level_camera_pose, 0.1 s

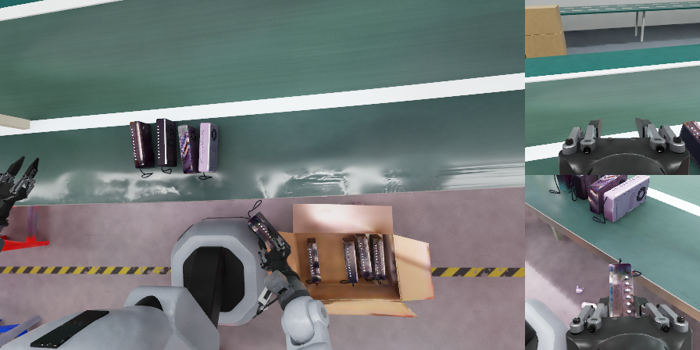R -145 876 -172, -43 74 52, 75 -3 66, 34. L -807 711 48, 10 47 88, 99 0 -11, 48. Camera 954, -17 99 1, 99 17 0
R464719207457574552575497566034 L298678262510547588599500489048

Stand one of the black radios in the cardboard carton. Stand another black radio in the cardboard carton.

R478726197466576556585499552000 L297678262508547588600500491049
